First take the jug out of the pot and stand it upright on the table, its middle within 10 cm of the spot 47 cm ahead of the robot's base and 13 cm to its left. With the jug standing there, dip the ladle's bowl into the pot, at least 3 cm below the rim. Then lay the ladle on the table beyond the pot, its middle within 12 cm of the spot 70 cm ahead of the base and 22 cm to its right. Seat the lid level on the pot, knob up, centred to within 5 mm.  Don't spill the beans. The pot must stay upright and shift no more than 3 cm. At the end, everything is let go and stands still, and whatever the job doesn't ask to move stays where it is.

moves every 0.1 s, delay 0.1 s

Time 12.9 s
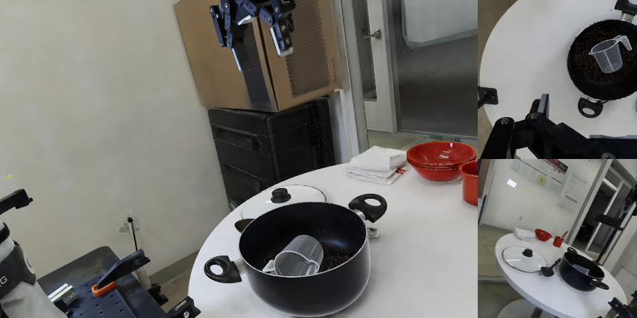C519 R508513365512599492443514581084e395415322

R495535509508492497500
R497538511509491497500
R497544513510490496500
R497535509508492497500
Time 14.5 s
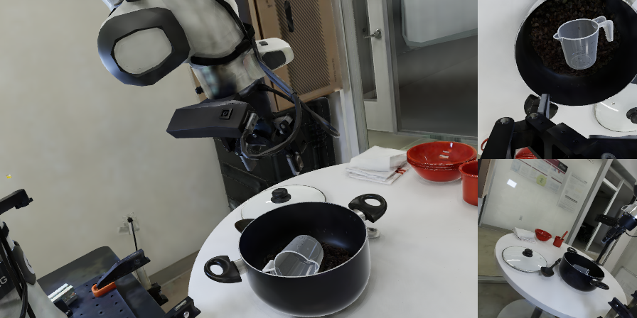C519 R504555376518595524423499563084e418415331

R509556508506488492500e537525590
R509558510505488492500e537528589
R510562514506488492500e539534588
R513561515506488492500e538537582
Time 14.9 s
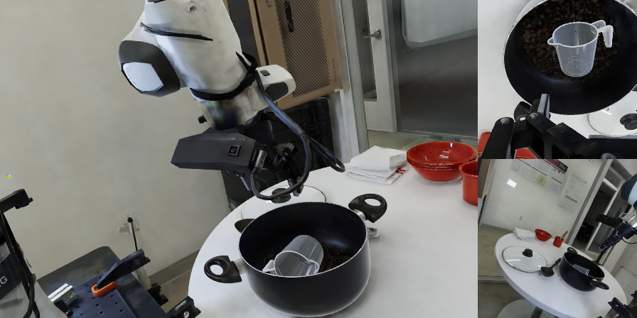C519 R502566376518594530419497558084e425418345

R516556514505490492500e536538572
R517545508502492493500
R516534503500494495500
R513524502501496496500
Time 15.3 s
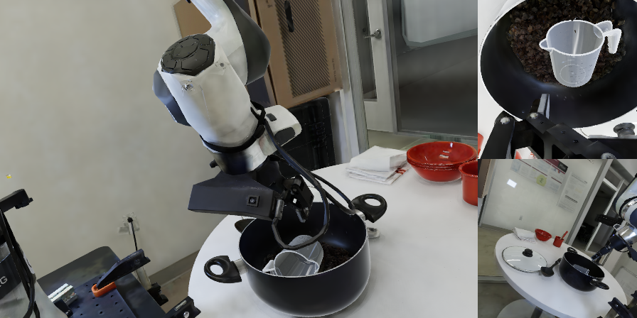C519 R503580380520591537414498551084e432426363

R511517503502497497500
R509513502502498497500
R508511502502498497500
R507510502502498497500
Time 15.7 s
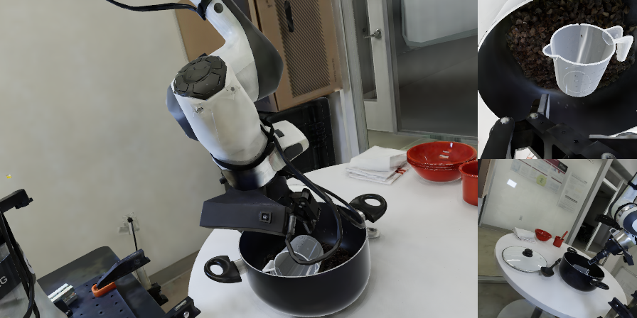C519 R505586381520591538413499549084e436431370

R506510502502498498500
R506510502502499498500
R505507501502499498500
R505504501
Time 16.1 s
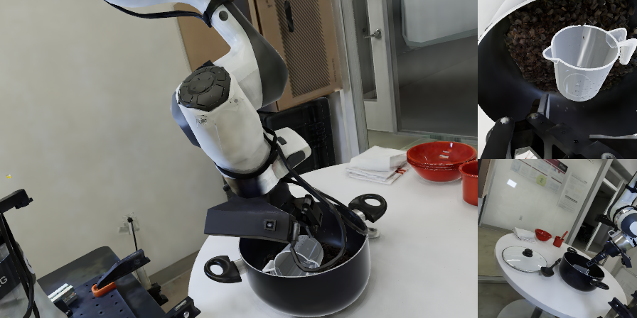C519 R505588381520590538412499548084e437433372

R505502500
R505500501
R505499501
R504499501
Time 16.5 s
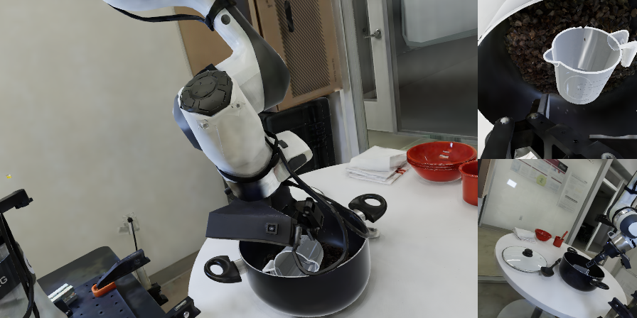C519 R505590381520590539412499547084e438434373

R503499500
R502499500
hold
hold
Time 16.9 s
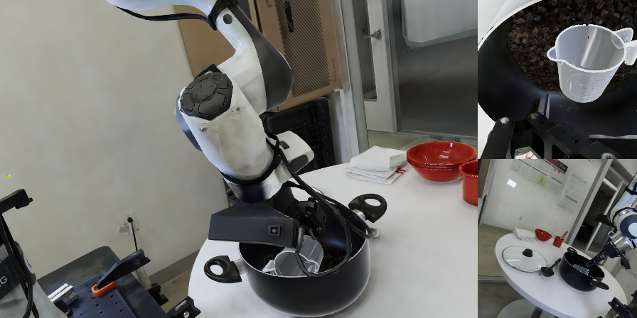C519 R506590381521589540412500547084e439434372

hold
hold
hold
hold
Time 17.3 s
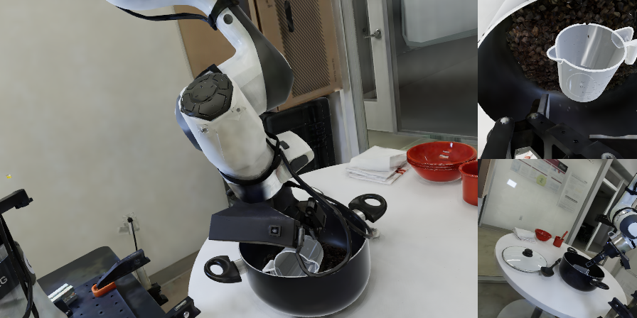C519 R506590381521589540412500547084e439434372

hold
R501507504
R502515507500501500500
R504527512
R506536513499501500500
R506534509
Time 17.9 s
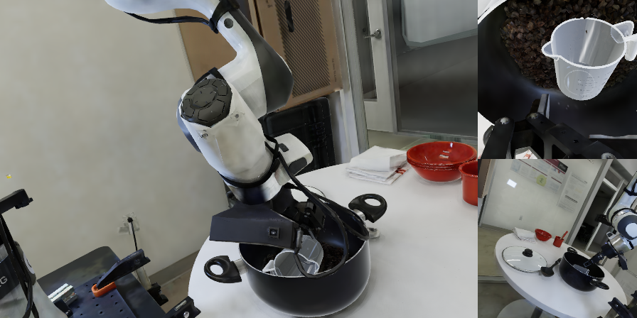C519 R507592385522588541412500548084e440436374

R507534506
R508531505
R509528505
R507522503
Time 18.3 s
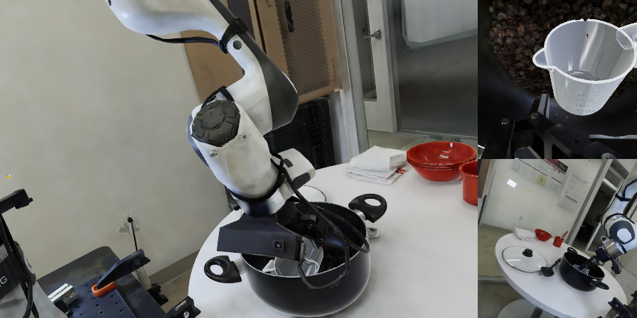C519 R508600388522589541413500548084e442443381

R506520502
R505517501
R505516502
R504515502
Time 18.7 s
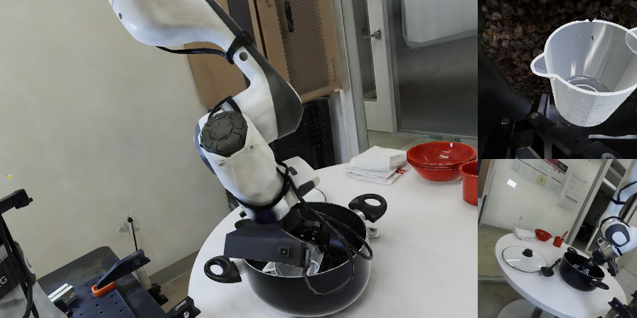C519 R509604389522589540413500548084e444447384

R504514501
R503515501
R503515501
R502513500
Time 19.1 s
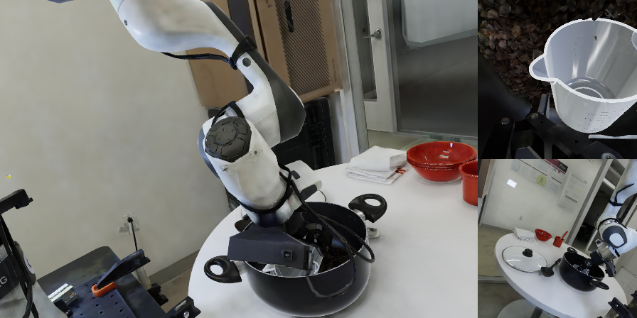C519 R510606391522589540413500548084e445450385

R502510499
R501508498
R501506497
R501505497
